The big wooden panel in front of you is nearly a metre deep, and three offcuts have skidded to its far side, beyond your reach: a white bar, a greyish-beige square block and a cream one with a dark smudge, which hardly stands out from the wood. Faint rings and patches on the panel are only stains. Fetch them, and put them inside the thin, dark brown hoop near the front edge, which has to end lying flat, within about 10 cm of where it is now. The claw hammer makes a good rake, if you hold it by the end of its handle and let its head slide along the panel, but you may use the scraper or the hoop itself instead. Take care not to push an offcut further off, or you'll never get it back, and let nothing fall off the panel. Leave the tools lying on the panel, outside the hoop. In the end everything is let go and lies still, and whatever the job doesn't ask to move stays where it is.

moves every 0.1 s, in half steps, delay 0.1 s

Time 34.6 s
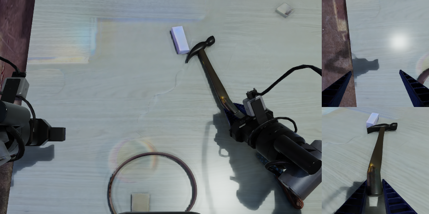C571 R562709321458557571586499552031e626646221 L440685295500596527600500501103e388620241

R483502442498502502490
R505502491498514502490e494548475
R519502529498522502490
R558498546500532500490
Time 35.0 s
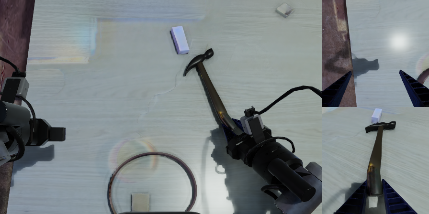C571 R562710314462557573589500546031e626650212 L440685295500596527600500501103e388620241

R592498544500538500490
R615498539500542500490
R622500531500542500490
R624502527500542500490
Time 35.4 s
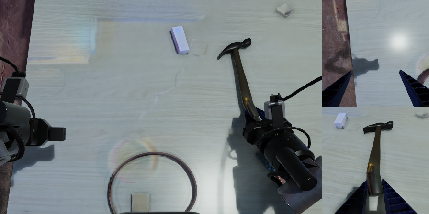C571 R582709323484557580598500519031e624657211 L440685295500596527600500501103e388620241

R624502527500542500490e490534498
R620500528500540500490e489534508
R614498531500538502490
R585498523502528500490
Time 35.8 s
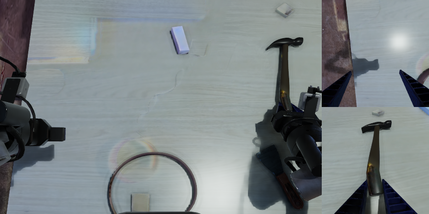C571 R608710328509558581599500489031e623663211 L440685295500596527600500501103e388620241

R557498517502520500490
R522500509500508502490
R505500503
R496500501
